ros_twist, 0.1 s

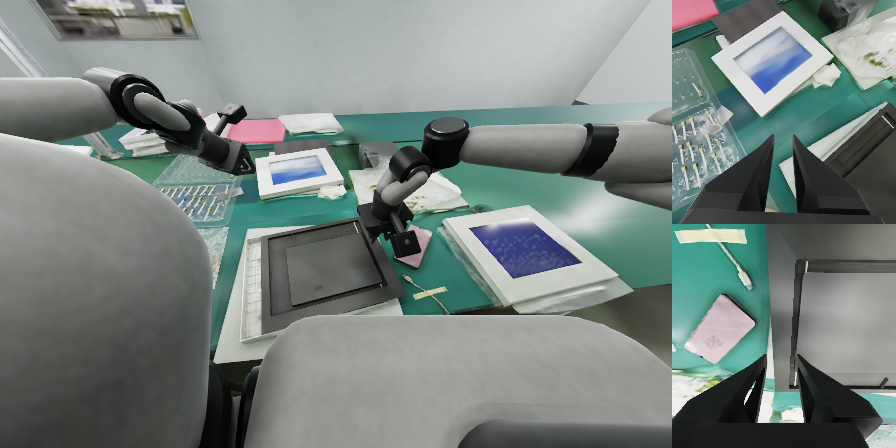R 367 -44 82, 4 -2 -100, -25 97 -3, 35. L 513 282 182, 58 -27 -77, -42 -91 1, 22. Base. Camera 62 60 447, 69 0 -72, 0 -100 0

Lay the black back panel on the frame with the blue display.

right_twist: {linear: {x: -0.009, y: -0.011, z: -0.064}, angular: {x: -0.01, y: 0.03, z: -0.03}}
right_gripper: {position: 0.036}
left_twist: {linear: {x: 0.000, y: 0.000, z: 0.000}, angular: {x: 0.00, y: 0.00, z: 0.00}}
left_gripper: {position: 0.021}
cmd_vel: {linear: {x: 0.000, y: 0.000}, angular: {z: 0.00}}
